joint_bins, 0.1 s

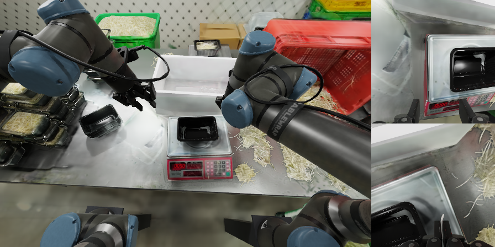R joints -51 -88 -106 -75 92 55, 443 -162 223, 1 0 -100, -28 -96 0, 5. L joints -89 -76 -103 -91 73 -3, 395 151 327, 3 -30 -95, 6 -95 31, 50. Camera 78 -9 742, 52 4 -86, 5 -100 -2

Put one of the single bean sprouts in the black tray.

128 128 128 128 128 128 16 128 128 128 128 128 128 145
